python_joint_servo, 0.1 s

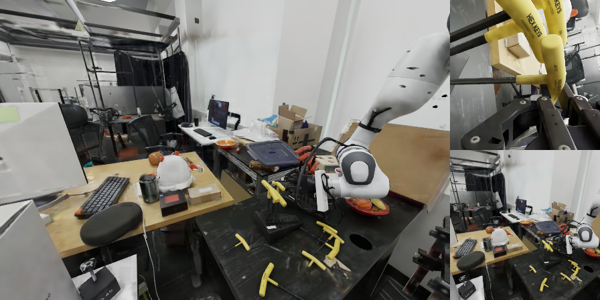R joints -33 53 14 -118 133 120 -72, 643 -47 179, 90 36 -26, 36 -25 90, 17. Camera 329 530 569, 71 -61 -36, -65 -76 1
arm.servo_j([-0.572, 0.929, 0.242, -2.060, 2.324, 2.089, -1.249])
arm.gripper.move(0.017)

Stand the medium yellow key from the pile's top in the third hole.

arm.servo_j([-0.572, 0.924, 0.245, -2.071, 2.329, 2.087, -1.257])
arm.gripper.move(0.000)
